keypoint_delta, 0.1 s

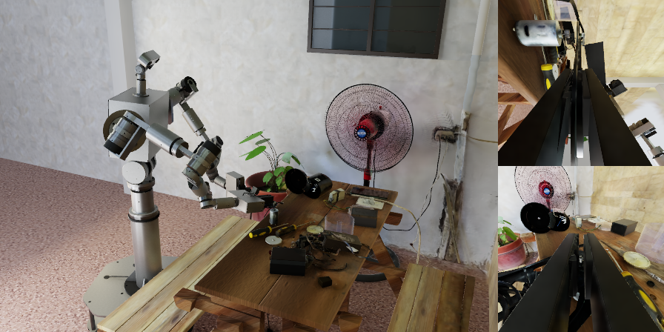R 83 754 1673, 81 17 56, 57 -1 -82, 5. L 10 780 1731, 59 0 -81, 0 -100 0, 6. Camera 875, 0 34 94, 100 0 0

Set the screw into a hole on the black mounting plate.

R500503500503498498498498506 L500500500500506500500494500
